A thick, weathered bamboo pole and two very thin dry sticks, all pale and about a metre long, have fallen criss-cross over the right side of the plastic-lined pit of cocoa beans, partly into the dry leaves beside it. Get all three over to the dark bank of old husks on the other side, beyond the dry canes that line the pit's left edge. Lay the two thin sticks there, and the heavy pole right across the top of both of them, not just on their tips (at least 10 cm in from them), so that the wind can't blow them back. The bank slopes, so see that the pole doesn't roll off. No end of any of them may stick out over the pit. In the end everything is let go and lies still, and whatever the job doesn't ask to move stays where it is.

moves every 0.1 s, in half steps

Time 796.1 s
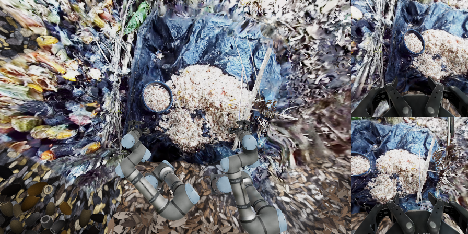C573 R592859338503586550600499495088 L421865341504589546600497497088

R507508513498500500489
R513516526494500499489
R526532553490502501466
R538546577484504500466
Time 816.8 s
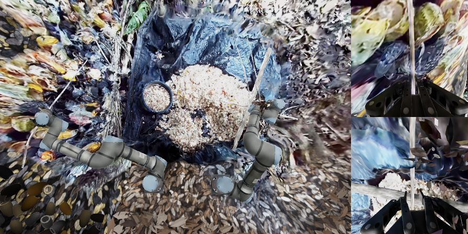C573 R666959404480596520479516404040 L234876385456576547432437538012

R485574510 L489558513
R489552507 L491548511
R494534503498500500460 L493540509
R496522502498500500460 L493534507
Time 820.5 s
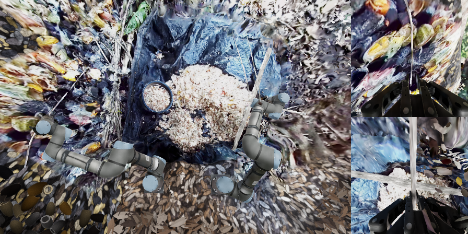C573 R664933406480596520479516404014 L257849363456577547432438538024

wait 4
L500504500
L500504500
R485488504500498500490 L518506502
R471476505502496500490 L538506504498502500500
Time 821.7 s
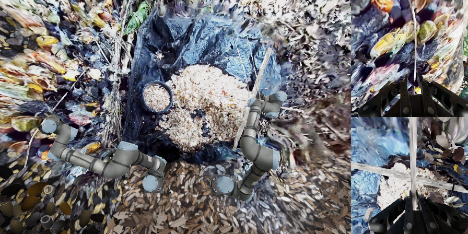C573 R656927407480596520483517403014 L267850364457577547433438541032

R319388518510470499490 L717506522488512503512
R301386518510468499490 L733508521488514503510
R289390517510468499490 L741508522488514503500
R281394516510468501490 L745508521488514503500
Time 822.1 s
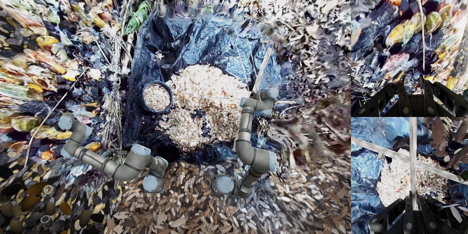C573 R632912410477595522497522402014 L296851368459580545436440548044

R275402516512468501490 L747510521488516503500
R271410515512468501490 L749510521488516503500
R267418513512470501490 L749510521488516503500
R265424513510470501490 L749510521486516502500
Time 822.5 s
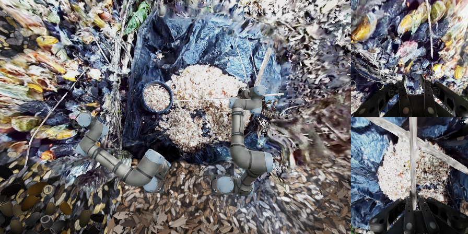C573 R608902412474594523508526404014 L322852370461581543439442554044

R263432512510472501490 L749510519486514502500
R261438512510472503490 L749510519486514502500
R259446510510472503490 L749510519486514502500
R258450510510472503490 L747512519488514503500
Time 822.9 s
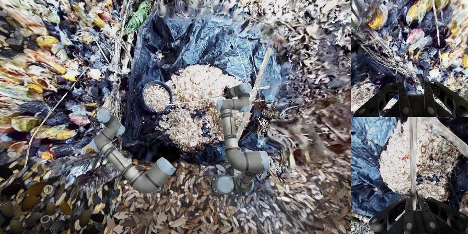C573 R580895413470593523519530406014 L352853373463583541443445561044

R258456508510474503490 L747512519488516503500
R256460507510474503490 L747512519488516503500
R256462509510476503490 L747510519488516503500
R256466507510476503490 L747510519486514502500
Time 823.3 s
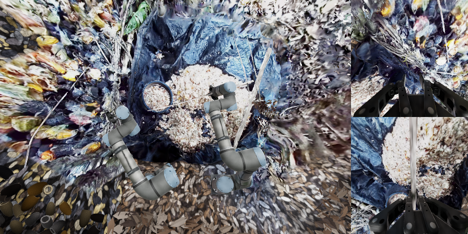C573 R547889415466591523530534411014 L385855377465585538449448568044

R254474507508476503490 L748510517486514502500
R254480507508476503490 L748510517486514502500
R256484507508476503490 L745508519488514503500
R256486507508478503490 L743508519488516503500
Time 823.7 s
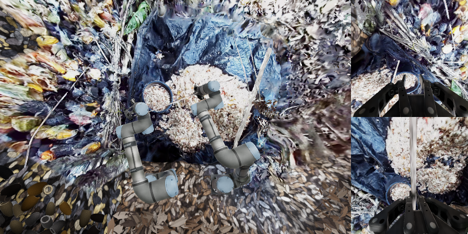C573 R518886416463590523538537415014 L415856379466587535453452574044

R276490506506480503490 L725508519490514501500
R294492506506482503490 L705506516490512501500
R333494504504486502490 L668506512492510501500
R363496503504488502490 L636504509492508501500
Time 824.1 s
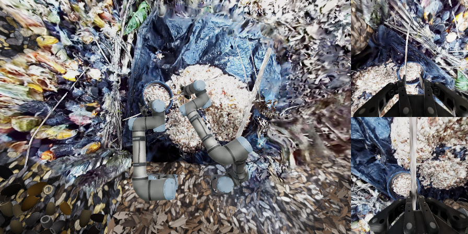C573 R496885417460589522544539419014 L438857382467588533457455578044

R407498502502492502490 L592502506496506502500
R442500500 L556500502
R468500500 L530500501
R482500500 L516500500
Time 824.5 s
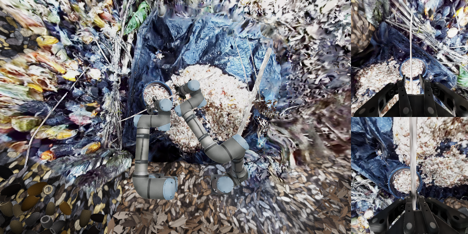C573 R485885417459589521546540421014 L448857382468589533459456580044

R490500499 L508500499
R494500499 L504498498
hold
hold
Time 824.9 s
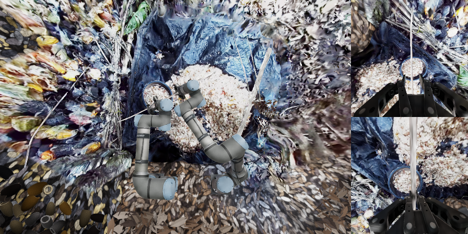C573 R484885417459589521546540421014 L449857382468589533460456580044

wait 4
L493514505
L489526511
L480554520
L471578527
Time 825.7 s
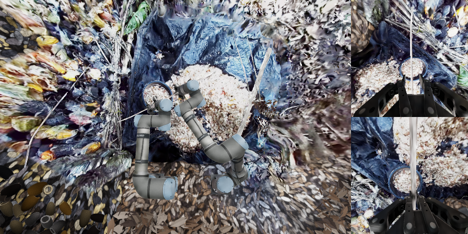C573 R484885417459589521546540421014 L449859383468589533460456580044

L466594535
L462602536
L464598534
L466594533
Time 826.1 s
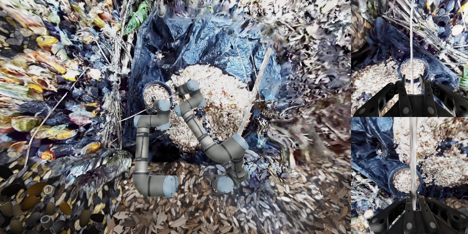C573 R484885417459589521546540421014 L444871387468589533460456580044

L471584529
L473574525
L480556518498500500460
L487540513498500500460
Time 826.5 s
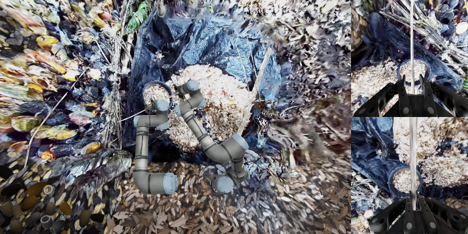C573 R484885417459589521546540421014 L441879390468589533460456580044

L491526507498500500460
L496518504
L498514504500500500470
L498512502500500500485
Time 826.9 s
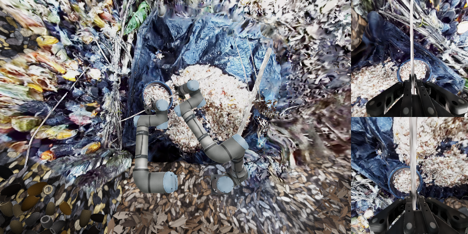C573 R484885417459589521546540421014 L440881391468589533460456580010

L498510502500500500491
L498508502500500500491
L498506500498500500491
L498506500
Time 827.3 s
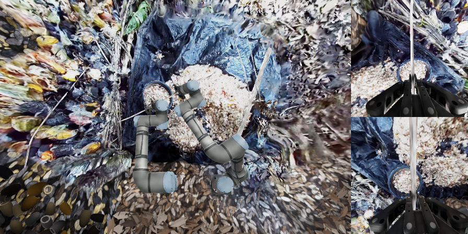C573 R484885417459589521546540421014 L440882391468589533460456580010

L498506500
L500504500
hold
hold
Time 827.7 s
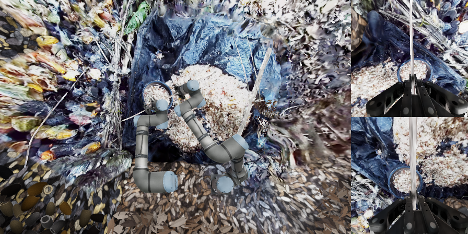C573 R484885417459589521546540421014 L440882391468589532460457581010

hold
hold
hold
R500498500502500500527
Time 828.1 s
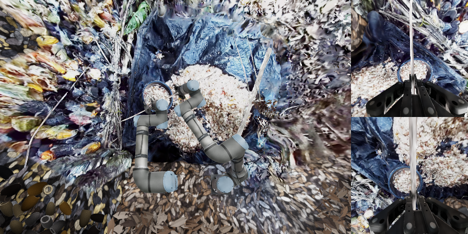C573 R484885417459589521546540421014 L440882391468589532460457581010

R500498500500500500527
R502496500500500500527
R502496498500500500527
R509480495500500500521
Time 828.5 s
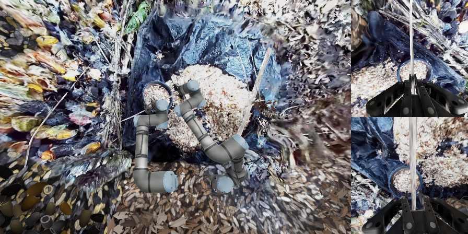C573 R484885417459589521546540421038 L440882391468589532460457581010

R517464492
R534432484 L485498490502498498491
R549404477 L470496479
R591394474500498498508 L438490457500494496491
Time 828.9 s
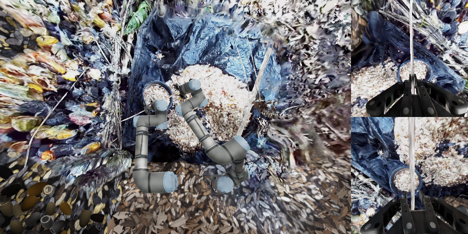C573 R486879415459589521546541421041 L439882391468589532459456580010

R630392474501496494508 L412488440500490496491
R671434484503492490522 L376482416501486494491
R700478496504490486522 L350480397499484494491
R719518506504488484531 L328480383499482492491
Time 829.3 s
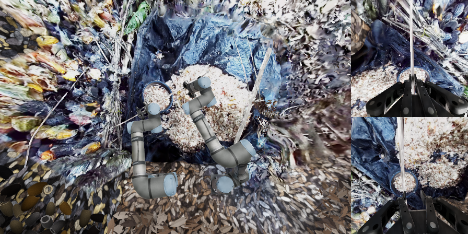C573 R502868413461589522549540423049 L428880384468589531455457578010

R728548511504486482527 L315482373499480492491
R732566513504486482519 L307484370499480492491
R734574516504486482514 L303488368501480490491
R734580516504484480500 L301492368501480490491
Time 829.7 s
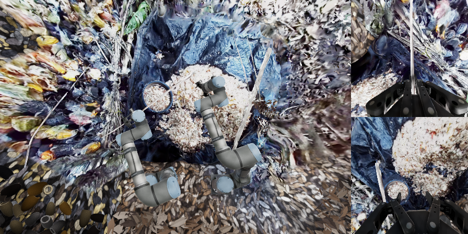C573 R530874415466592521556538426076 L405877369469591529447458574010

R733584518504484480500 L299496367501478490491
R733588518504484480500 L299500369501478490491
R731592517504484480500 L297504369501478490491
R731600517504484478500 L297508371501478490491
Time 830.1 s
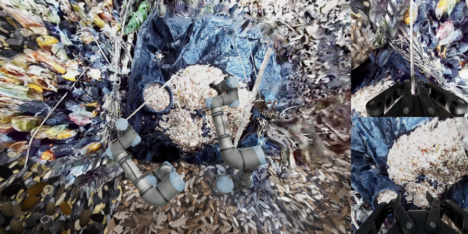C573 R561884417473594522565534432076 L377876352470592526438460568010

R730602517504484478500 L297512371503478490491
R728606517504484478500 L297518373503478490491
R725610519504482478500 L294522375503478490491
R723614518505482476500 L294528377503480490491
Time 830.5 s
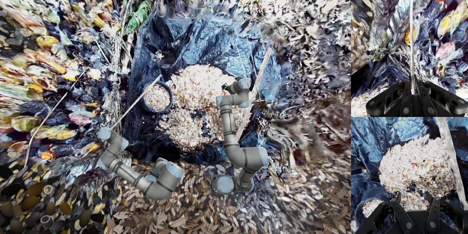C573 R585895420479595522571530437076 L356878339471592525432462563010

R722618516505482476500 L292530379503480490491
R720624516505482476500 L292534381503480490491
R716628516505482476500 L292538381503478492491
R714634515505480474500 L292544383503478492491
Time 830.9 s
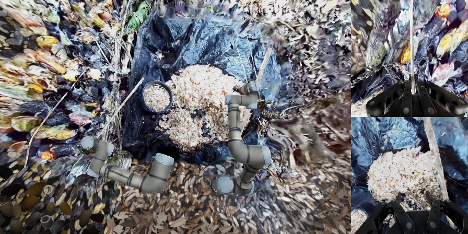C573 R611908422487596523579524443076 L331881325473593523425464556010

R710640515505480474500 L291548385505478492491
R704646514505480474500 L291554387505478492491
R698650514505480472500 L291558389505478490491
R680644512505480474500 L293562391505480490491
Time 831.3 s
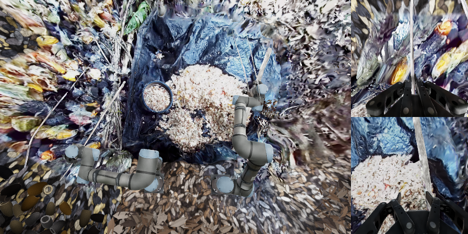C573 R639927425497597525586516452076 L303888310474594522419466547010

R662634510505482476500 L294566395505480490491
R632612508504486480500 L311564405505482492491
R604592505502488484500 L328562413505482492491
R570564504501492490500 L361552428503486494491
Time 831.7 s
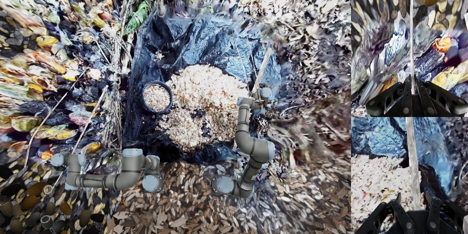C573 R655940426503596527590509458076 L280895299475594522414468540010

R544542503501496494500 L387544443502488496491
R524524501 L426530462502492496491
R514514500 L454520475
R508510499 L475512485
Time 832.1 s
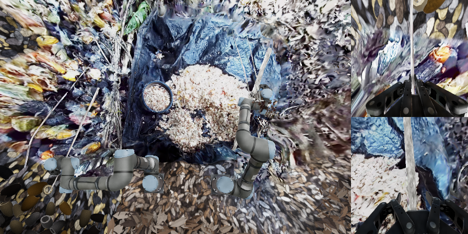C573 R659944426505596528591507459076 L269899293476594522412469537010

R504508500 L487506493
R502506500 L494504495
L496502496
L498502498
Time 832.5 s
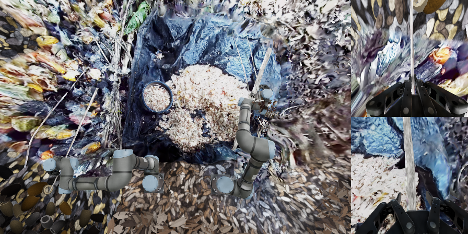C573 R660944426505596527591507459076 L268900293476594522412469536010

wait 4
R500518504 L500516502
R501538510 L498534504
R500574520 L493556507
R501606530 L493576509
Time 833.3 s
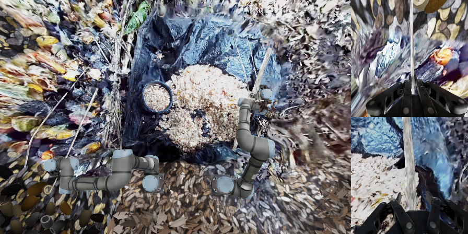C573 R660947427505596527591507459076 L268902293476594522412469536010

R500620534 L493576511
R500624536 L493572509
R500612532 L493566509
R501598528 L495560508
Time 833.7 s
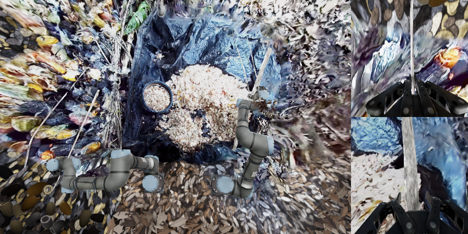C573 R660961430505596527591507459076 L266911294476594523412469536010

R500570520 L495548508
R498546514 L497538506
R499526508500498500460 L497530506
R497516506500498500460 L500526504
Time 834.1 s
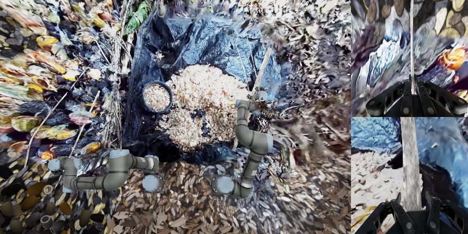C573 R661970433505596527591507459076 L266916294476594523412469536010

R498508504500498500460 L500524504
R498504502 L500524504
R500500502500498500460 L500518504
R500500500500500500460 L502514504
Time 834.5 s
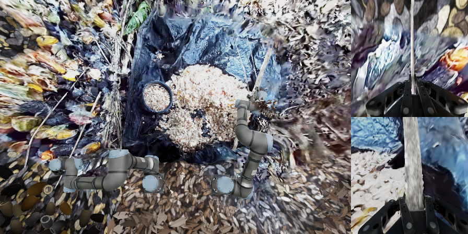C573 R660971433505596527591507459046 L265919294476594523412469536010

R500484500500500500460 L502506502500500500515
R500468498500500500460 L502502502500500500515
R500436498500500500460 L504502502500500500515
R500406498 L504500500498500500515
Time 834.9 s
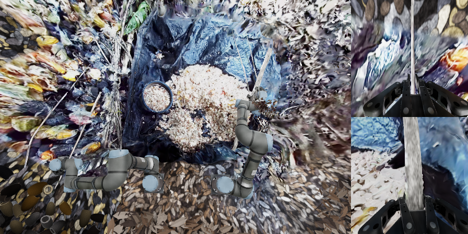C573 R660970433505596527591507459046 L265919294476594523412469536021

R502364500 L506484497498500500507
R502336500 L511468495
R500330500 L520440486
R500330498 L526414481
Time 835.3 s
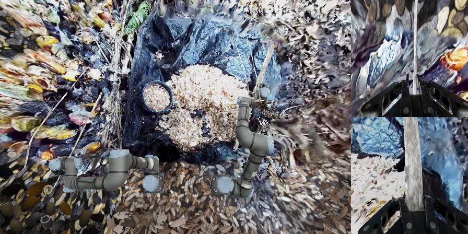C573 R660954433505596527591507459046 L267916294476595522412470536025

R500354498 L540386468
R500376498 L551364457
R500410498 L562346450
R500438498 L570332445
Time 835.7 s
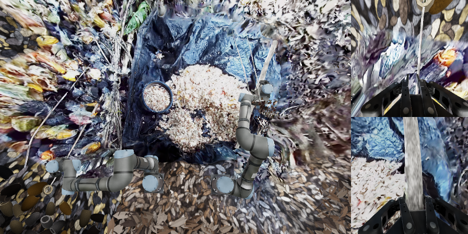C573 R660941434505596527591507459046 L271904290476595522412470536025

R500458498 L568340445
R500472498 L566350449
R500480498 L555378458
R500488498 L546400467
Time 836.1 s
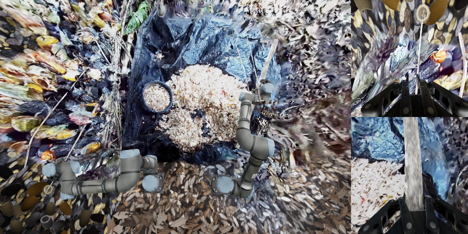C573 R660936433505596527591507459046 L279885284476595522412470536025

R500496498 L531432477
L520456486
R500506500 L511474493
R500508500 L506486497
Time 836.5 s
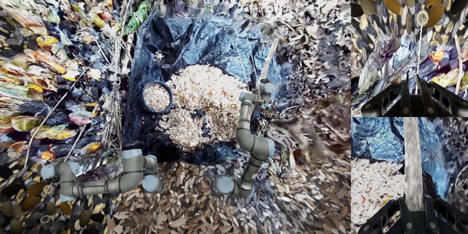C573 R660935433505596528591507460046 L283877281476595522412470536025

R500508500 L502492500
R500506500
R500506500
R500506500 L498504502
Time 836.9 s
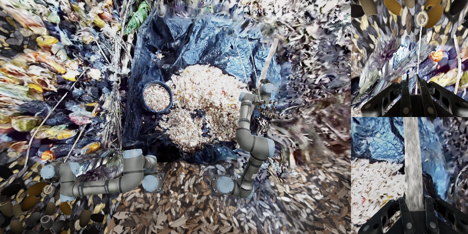C573 R660935433505596528591507460046 L283876281476595522412469536025

R500506500 L498504502
L498504502
L498506502
L500506502
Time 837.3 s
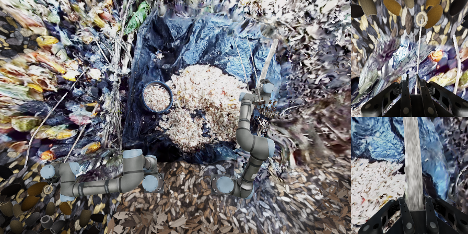C573 R660936433505596527591507460046 L283876281476595522412469536025

L500506500
L502504500
hold
hold
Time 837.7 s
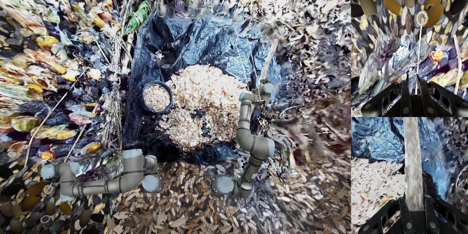C573 R660936433505596527591507460046 L283877281476595522412469536025

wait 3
R494490497500496498490 L513498505498508500507
R487484495498490496490 L527496513496516500507
R473472491497482492490 L555494528490532499522
R459462487497474488490 L580490543484546496522
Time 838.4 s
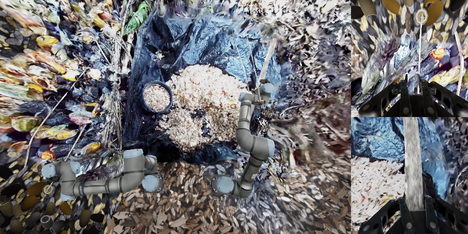C573 R659935433505596527593506463046 L286877282478595521414470542031

R442450482496466483490 L610488558479564494539
R430440476494458481490 L633486571475578493538
R413428470492448477490 L650486579473588491538
R399418465493442473490 L660484584473596489536
